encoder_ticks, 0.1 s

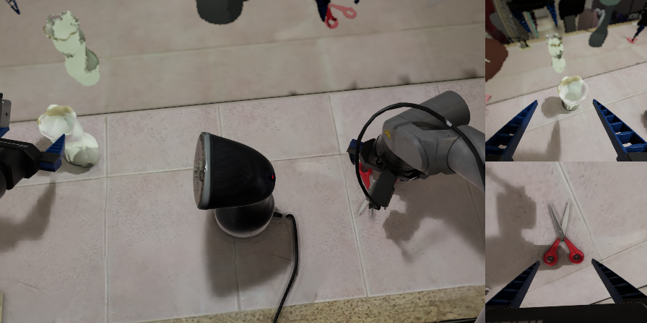R joints 77 -155 -54 -75 61 -49 -42, 461 -345 37, 7 -4 -100, 47 88 0, 101. L joints -30 45 15 -108 -128 -82 -88, 530 320 219, 75 -20 -62, -27 -96 -1, 101. Camera 144 -16 983, 36 -4 -93, -11 -99 0
2920,285,1435,1193,2739,1494,1568,101,1704,2557,2220,824,591,1112,1048,101

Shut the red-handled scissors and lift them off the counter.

2927,285,1434,1192,2741,1501,1557,101,1704,2557,2220,824,591,1112,1048,101
